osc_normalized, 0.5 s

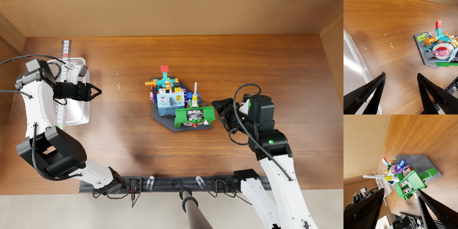R 260 -149 219, 59 49 -65, -46 -46 -76, 65. L 363 337 177, 36 -47 -81, -32 -87 37, 66. Camera 29 18 894, 30 0 -95, -1 -100 -1

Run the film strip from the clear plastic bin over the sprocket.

[-0.030, -0.022, 0.019, 0.046, 0.279, -0.210, -0.34, 0.049, 0.354, -0.057, 0.236, 0.200, 0.203, -0.35]
